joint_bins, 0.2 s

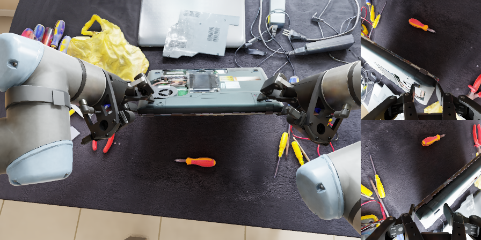R joints -64 -95 -125 -30 106 -128, 489 -126 137, 16 40 -90, 36 83 44, 60. L joints -76 -86 -129 -49 67 164, 466 174 145, 20 -36 -91, -43 80 -41, 45. Camera 257 38 702, 30 7 -95, 10 -99 -4

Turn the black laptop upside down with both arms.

130 129 123 136 126 130 64 129 130 122 136 127 129 14
